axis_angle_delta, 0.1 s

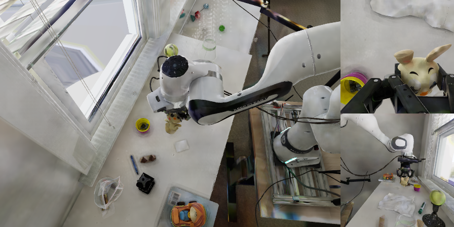R 541 -5 91, -2 -6 -100, -95 31 0, 50. Camera 533 399 915, 3 -45 -89, -100 -7 0

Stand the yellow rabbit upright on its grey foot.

position: 1.2 -1.8 0.3; rotation: -0.94 0.33 -0.08 25.3; gripper: 1.0
